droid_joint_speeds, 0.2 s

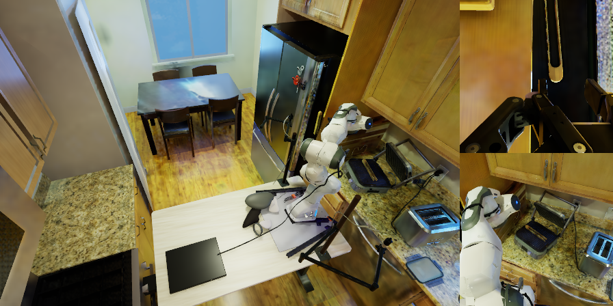R joints 29 -39 4 -146 70 128 -91, 315 376 456, 5 88 -47, -100 5 -1, 42. Camera -834 -745 1411, 23 70 -67, 95 -31 0

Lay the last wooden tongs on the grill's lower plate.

[0.08, 0.29, 0.21, 0.03, 0.35, 0.25, -0.33, 0.50]
